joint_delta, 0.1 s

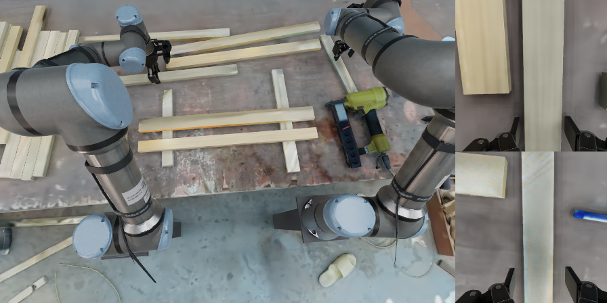R joints -96 -123 -88 -59 90 -17, 648 -557 54, 0 0 -100, 18 -98 0, 61. L joints -88 -122 -95 -52 90 90, 642 244 19, 0 0 -100, -100 -4 0, 56. Camera -3 -24 895, 30 -1 -95, -8 -100 -1

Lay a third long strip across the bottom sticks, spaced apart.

R500500500500500500499 L500501497503500500460
